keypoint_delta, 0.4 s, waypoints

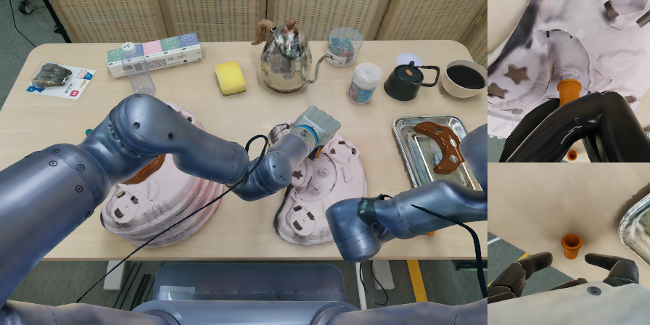R 391 666 247, 23 95 -22, 71 -1 70, 37, tips 1 96 117, -10 125 142, -19 80 94, -33 81 77, -49 81 65. L 166 643 418, 26 95 -18, 62 -3 78, 16, tips 12 97 108, 35 114 136, 34 77 90, 45 78 69, 61 79 61. Camera 700, -1 86 52, 100 1 0

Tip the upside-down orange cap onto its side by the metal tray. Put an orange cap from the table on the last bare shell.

R572476429384498606394499616t500500499i500499500 L499503500489500489510500514t500500500i500500500r500500500
